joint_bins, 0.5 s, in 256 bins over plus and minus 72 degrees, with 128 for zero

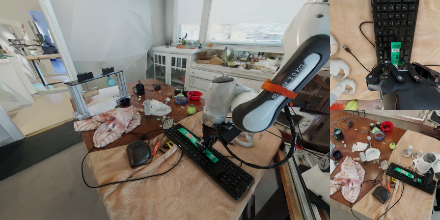R joints 10 11 1 -147 -2 158 35, 441 92 50, 0 1 -100, 38 92 1, 30. Camera 389 539 522, 45 -73 -51, -85 -52 -1

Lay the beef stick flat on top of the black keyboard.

128 128 128 128 128 128 127 134
